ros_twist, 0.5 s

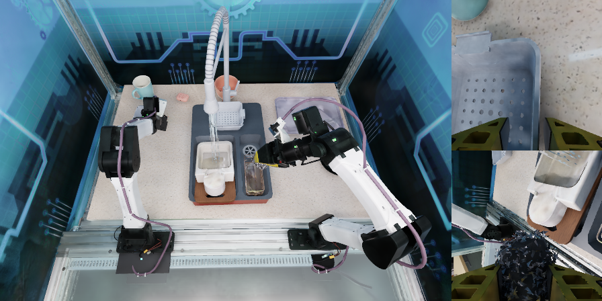R 185 -91 275, 6 79 -61, 21 -61 -76, 31. L 526 321 41, 66 14 -74, -11 -96 -28, 28. Camera -166 13 940, 50 0 -86, -1 -100 -1

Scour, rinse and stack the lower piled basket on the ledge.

right_twist: {linear: {x: 0.000, y: 0.000, z: 0.000}, angular: {x: 0.00, y: 0.00, z: 0.00}}
right_gripper: {position: 0.000}
left_twist: {linear: {x: 0.002, y: 0.001, z: 0.000}, angular: {x: 0.00, y: 0.00, z: 0.00}}
left_gripper: {position: 0.028}
